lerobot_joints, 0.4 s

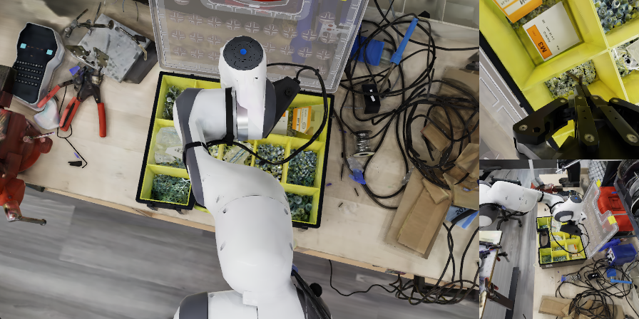R joints 8 45 7 -81 -5 127 -53, 710 166 87, -1 0 -100, -93 38 1, 4. Camera 359 89 1247, 20 5 -98, 23 -97 0
{"j1.pos": 7.9, "j2.pos": 45.2, "j3.pos": 6.9, "j4.pos": -80.6, "j5.pos": -5.0, "j6.pos": 126.5, "j7.pos": -52.7, "grip.pos": 4}

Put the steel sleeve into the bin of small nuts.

{"j1.pos": 8.0, "j2.pos": 48.2, "j3.pos": 6.4, "j4.pos": -79.8, "j5.pos": -5.3, "j6.pos": 129.2, "j7.pos": -51.9, "grip.pos": 0}
